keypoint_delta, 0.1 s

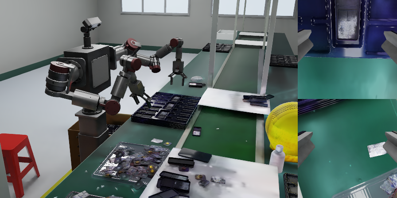R -28 670 1717, 29 88 36, 78 1 -63, 82. L 229 736 2337, -3 99 -10, -94 1 35, 81. Camera 820, 0 34 94, 100 0 0

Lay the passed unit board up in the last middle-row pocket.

done
